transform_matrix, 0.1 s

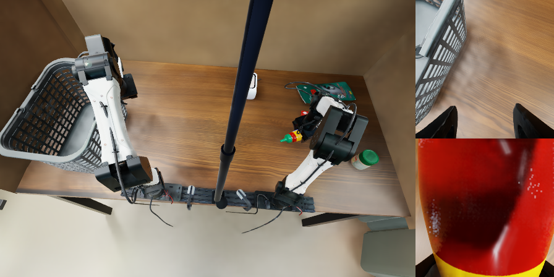R 304 -366 56, 2 -6 -100, -91 -41 1, 60. L 245 352 327, 42 18 -89, 40 -92 0, 46. Camera -188 46 881, 47 2 -88, 8 -100 2
right matrix: 0.412 -0.911 0.020 0.304 -0.909 -0.412 -0.060 -0.366 0.063 0.007 -0.998 0.056; gripper: 0.060
left matrix: 0.814 0.401 0.422 0.245 0.356 -0.916 0.183 0.352 0.460 0.001 -0.888 0.327; gripper: 0.046

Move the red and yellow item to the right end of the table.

right matrix: 0.316 -0.948 0.029 0.310 -0.944 -0.317 -0.088 -0.413 0.093 0.000 -0.996 0.066; gripper: 0.019
left matrix: 0.813 0.401 0.423 0.245 0.356 -0.916 0.183 0.352 0.461 0.001 -0.887 0.327
